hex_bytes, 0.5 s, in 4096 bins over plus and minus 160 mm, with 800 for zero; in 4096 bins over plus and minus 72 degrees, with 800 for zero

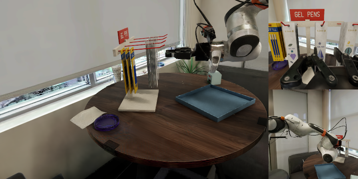R 132 177 781, -98 -1 21, 21 1 98, 47. Camera 386, -4 39 92, 100 9 0

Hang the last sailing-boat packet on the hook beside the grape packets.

8067FA66480080080077D
